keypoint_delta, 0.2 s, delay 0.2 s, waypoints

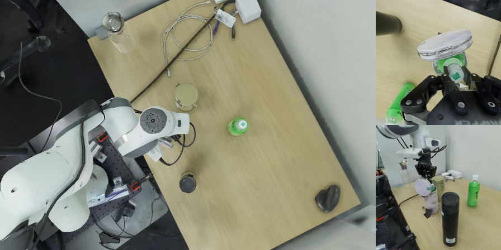R -79 1158 85, 4 100 2, -69 1 72, 32. Camera 1361, 0 100 8, 100 0 0

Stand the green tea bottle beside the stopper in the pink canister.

R502500500477500523522500476
